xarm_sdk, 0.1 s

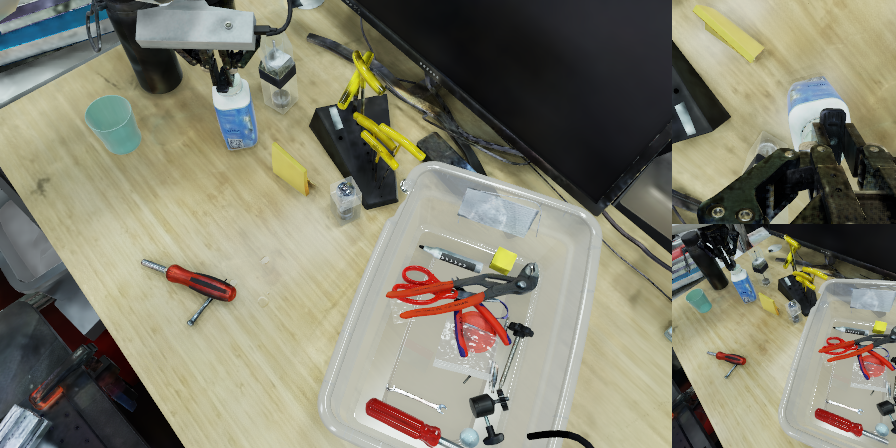R 604 235 178, -1 -1 -100, -64 77 -1, 17. Camera 309 -282 813, 33 32 -89, 69 -72 0
arm.set_servo_cartesian([603.6, 234.8, 177.6, -179.7, -0.8, -139.9])
arm.set_gripper_position(166)

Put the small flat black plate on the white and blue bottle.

arm.set_servo_cartesian([614.5, 241.7, 167.5, -179.9, -0.2, -139.9])
arm.set_gripper_position(1)
